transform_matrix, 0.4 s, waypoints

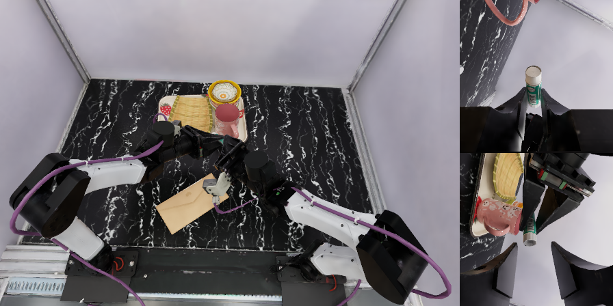R 307 -51 195, 69 64 -32, 10 35 93, 49. L 337 -21 175, 57 -77 -29, 45 0 89, 19. Camera -128 -50 870, 52 -1 -86, 3 -100 2
right matrix: -0.713 0.102 0.694 0.307 0.679 0.352 0.645 -0.051 -0.178 0.930 -0.320 0.195; gripper: 0.049
left matrix: 0.686 0.447 0.574 0.337 0.641 0.002 -0.768 -0.021 -0.345 0.894 -0.285 0.175; gripper: 0.019

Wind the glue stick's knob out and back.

right matrix: -0.711 0.095 0.697 0.307 0.675 0.372 0.637 -0.050 -0.199 0.923 -0.328 0.188; gripper: 0.048
left gripper: 0.000
